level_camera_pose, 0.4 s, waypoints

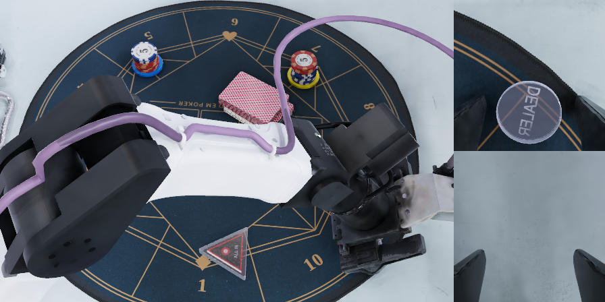R 387 593 386, 11 82 56, 98 0 -19, 67. L 188 712 339, 61 80 0, -1 2 -100, 66. Camera 731, 0 83 56, 100 0 0
R597648346511582556598500481067 L547678335561580500499502400066

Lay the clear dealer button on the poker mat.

R597648347511582555598500481068 L545682335557582501500501400063
